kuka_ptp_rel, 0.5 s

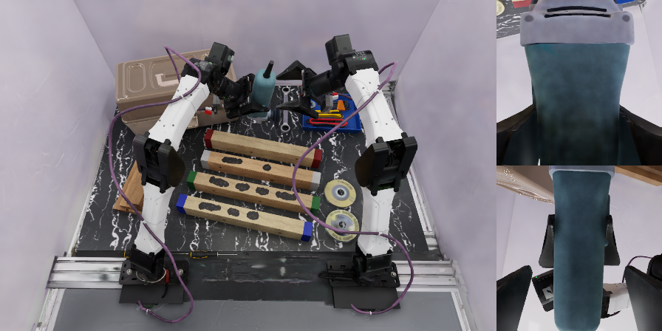R joints 12 123 132 -73 -46 107, 443 -67 300, 16 76 -64, -97 0 -24, 91. L joints -24 131 140 -69 32 -118, 451 -17 256, 17 -66 -73, 97 0 23, 58. Camera -179 11 947, 51 2 -86, 1 -100 -2

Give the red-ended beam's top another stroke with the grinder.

R: PTP_REL {A1 3.94, A2 2.87, A3 6.38, A4 2.04, A5 0.26, A6 5.51}
R: GRIP(91.4)
L: PTP_REL {A1 -0.08, A2 0.19, A3 0.59, A4 -0.35, A5 -0.04, A6 -0.09}
L: GRIP(18.4)
